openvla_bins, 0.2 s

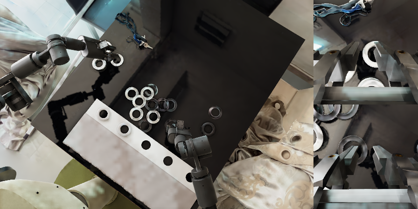R 99 107 1174, 4 -15 99, 99 12 -2, 28. L -209 -256 1225, 52 -4 85, 37 91 -18, 28. Camera 1202, 0 -19 -98

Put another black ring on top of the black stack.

129 126 130 128 128 128 102 128 128 128 128 128 128 100
